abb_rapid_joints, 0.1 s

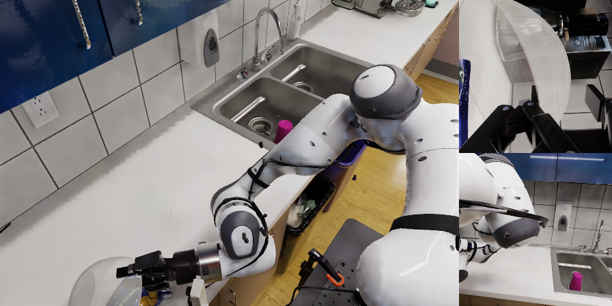R joints -64 72 56 -138 114 139 -118, 508 240 154, 65 76 -2, 4 -1 100, 53. Camera 130 334 881, 44 -54 -72, -78 -63 0
MoveAbsJ [-63.8,72.1,56.0,-137.5,113.6,139.2,-118.5], vmax, fine, tool0;
g_MoveTo 52.6;

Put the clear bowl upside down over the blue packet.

MoveAbsJ [-63.3,63.4,59.3,-140.3,124.5,147.9,-121.9], vmax, fine, tool0;
g_MoveTo 71.8;
